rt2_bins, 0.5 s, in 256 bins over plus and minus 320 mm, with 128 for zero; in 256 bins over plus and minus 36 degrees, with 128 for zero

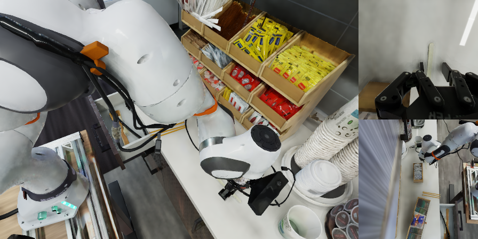R 494 -265 12, -2 1 -100, -98 -22 1, 41. Camera 226 -392 708, 29 55 -78, 88 -47 0

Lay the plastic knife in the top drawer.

0 124 129 133 131 131 130 254
